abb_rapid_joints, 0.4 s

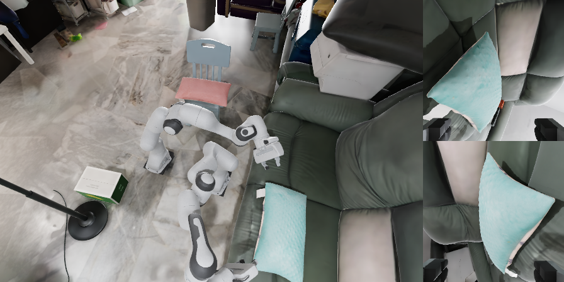R joints -18 -63 -94 -48 4 64 69, -537 -552 621, 75 -54 -39, -12 47 -87, 77. L joints -78 27 -12 -73 -67 130 22, -59 -553 624, -72 -60 -34, -4 -45 89, 76. Camera -631 -421 1689, 49 18 -85, 35 -94 0
T_ROB_R: MoveAbsJ [-17.9,-63.2,-93.8,-47.7,3.9,64.0,69.0], vmax, fine, tool0;
T_ROB_R: g_MoveTo 77.1;
T_ROB_L: MoveAbsJ [-78.2,27.3,-11.6,-72.5,-66.6,130.1,21.8], vmax, fine, tool0;
T_ROB_L: g_MoveTo 75.5;

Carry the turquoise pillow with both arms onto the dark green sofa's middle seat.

T_ROB_R: MoveAbsJ [-18.0,-63.3,-93.5,-47.7,3.9,64.0,69.0], vmax, fine, tool0;
T_ROB_R: g_MoveTo 78.0;
T_ROB_L: g_MoveTo 77.6;
